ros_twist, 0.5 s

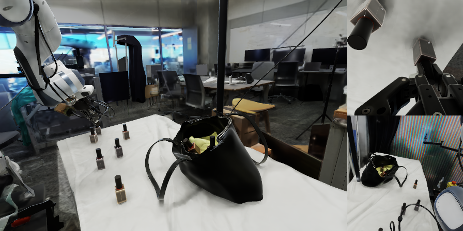R 442 496 66, 38 13 -91, -31 95 1, 17. Camera 322 -469 389, 50 80 -32, 84 -55 -5

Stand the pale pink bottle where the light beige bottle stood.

twist: {linear: {x: 0.003, y: 0.003, z: 0.001}, angular: {x: 0.00, y: 0.00, z: 0.00}}
gripper: {position: 0.046}
